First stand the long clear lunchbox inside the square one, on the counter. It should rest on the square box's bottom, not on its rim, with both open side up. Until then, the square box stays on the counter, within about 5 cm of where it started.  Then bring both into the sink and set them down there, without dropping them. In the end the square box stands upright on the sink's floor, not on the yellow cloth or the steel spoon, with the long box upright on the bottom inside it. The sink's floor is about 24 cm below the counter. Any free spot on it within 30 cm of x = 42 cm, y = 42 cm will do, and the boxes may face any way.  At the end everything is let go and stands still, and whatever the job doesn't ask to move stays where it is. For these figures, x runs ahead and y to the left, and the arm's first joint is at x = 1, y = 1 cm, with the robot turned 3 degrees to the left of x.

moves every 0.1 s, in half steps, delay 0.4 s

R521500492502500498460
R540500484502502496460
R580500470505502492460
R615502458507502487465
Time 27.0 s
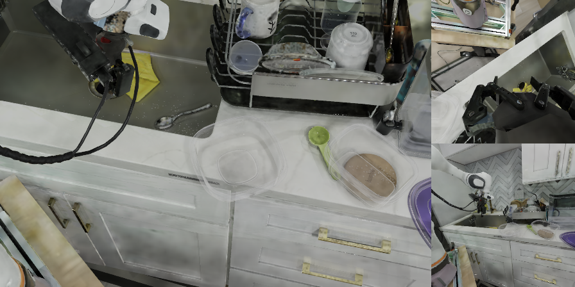C557 R441673396463593498436476573088e398575305

R643502447510502485476
R657500443512502483485
R663500443512502483495
R665498446510502483500
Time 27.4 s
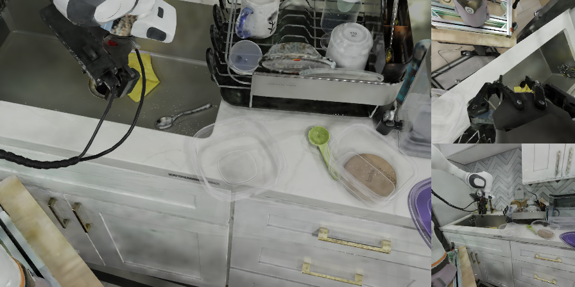C557 R447673394464593500436476573060e399575305

R667498446510502483500
R669498448510500483500
R671498446508500483500
R671498446508500483500
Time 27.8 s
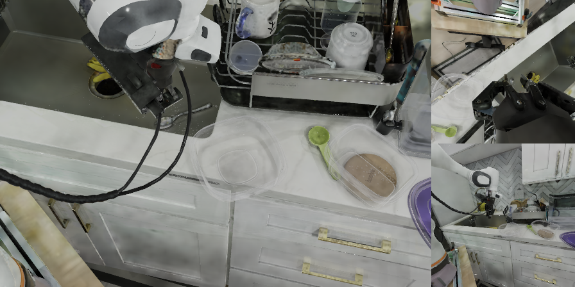C557 R465674386471596506436476573041e400575305

R673500447508500483500
R673500447508500483500
R675500445508502483500
R675500447508502483500
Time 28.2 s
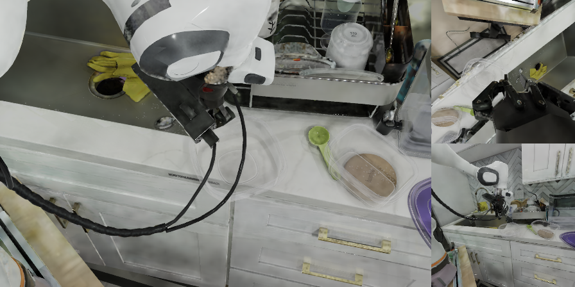C557 R491673376480597514436477573041e406575308

R674498451510502483500
R676498453512502483500
R676498453512502485500
R678500451512502485500
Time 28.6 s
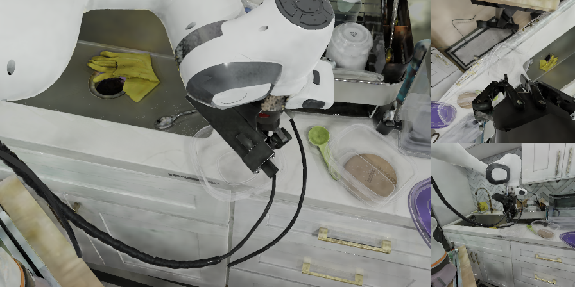C557 R514674367489598518435479573041e415575312

R680500451512502483500
R680500451512500483500
R668500456510500485500
R657500459508500485500
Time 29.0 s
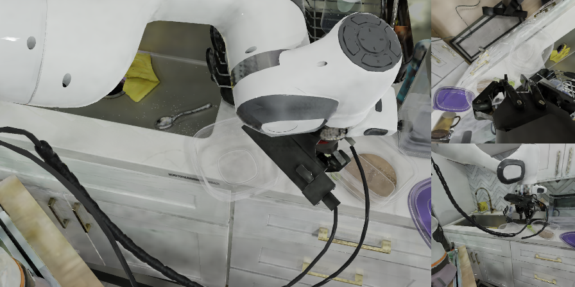C557 R534674360497597523435481574041e424577317

R636500467507500487500
R620498473507500489500
R597496480507498493500
R580492485505498494500
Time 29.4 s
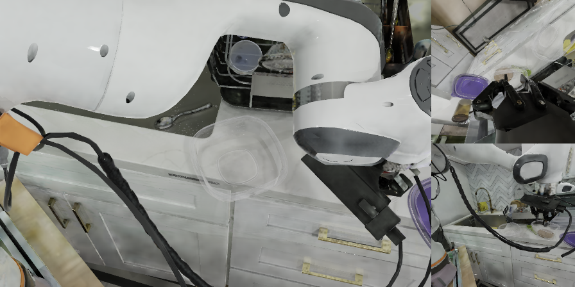C557 R560674350506595529435481574041e439583322

R553492494504496496500
R534490500
R520490504
R512488503
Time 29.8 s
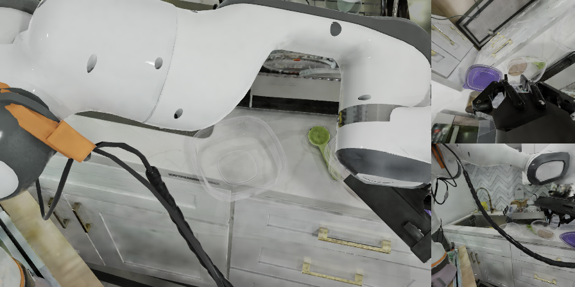C557 R575675345512594531436483575041e449588324

R508488503
R508490503
R508492501
R506496501
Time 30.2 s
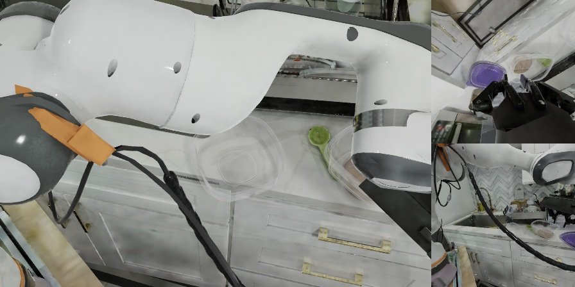C557 R580675345513594531435484574041e453591325

R504500500
hold
hold
hold
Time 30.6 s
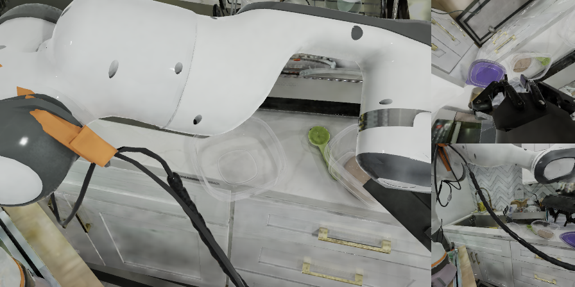C557 R580674345512594533434483573041e454591324

hold
hold
hold
R497516506
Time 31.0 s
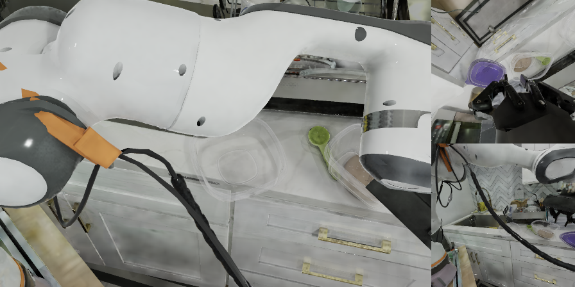C557 R581674345512594533434483573041e454592324

R497536512
R498554518
R500566520
R502566518
R504560515
R505546511
R505536509
R503522506
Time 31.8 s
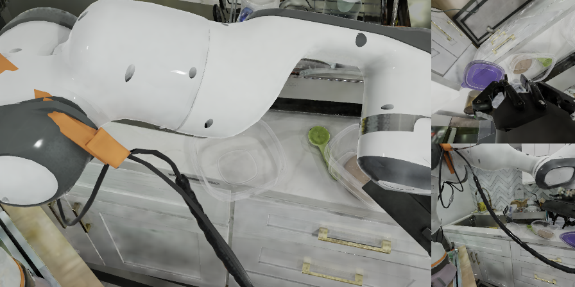C557 R580680348510594534434481573041e456593325

R502512502
R500506500
hold
hold
